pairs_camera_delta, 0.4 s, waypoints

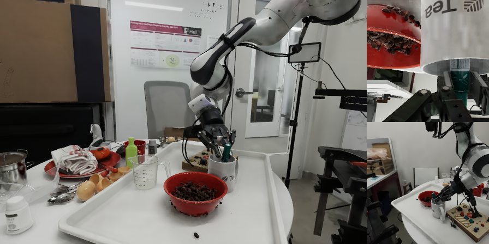R 122 97 581, 18 73 -66, 97 -2 24, 22. Camera 315, 2 -98 -18

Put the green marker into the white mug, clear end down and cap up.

position x=-1 y=+3 z=+0 rotation rx=+0.7 ry=-0.2 rz=-0.3 grip=-21
